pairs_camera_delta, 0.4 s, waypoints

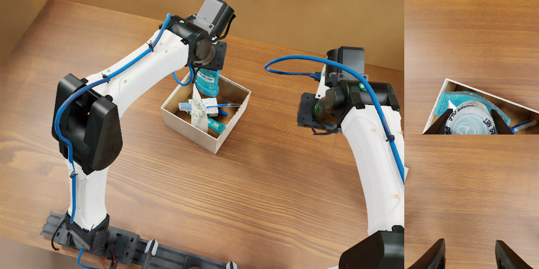R 258 -39 707, 8 6 99, 97 21 -9, 42. L 15 -202 798, 12 -14 98, 98 19 -10, 32. Camera 823, 1 -43 -90

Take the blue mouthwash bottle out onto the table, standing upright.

R: position x=+0 y=+0 z=+0 rotation rx=-0.2 ry=+0.0 rz=+0.2 grip=+1 | L: position x=+2 y=-34 z=-54 rotation rx=+4.1 ry=+1.8 rz=-0.9 grip=-16
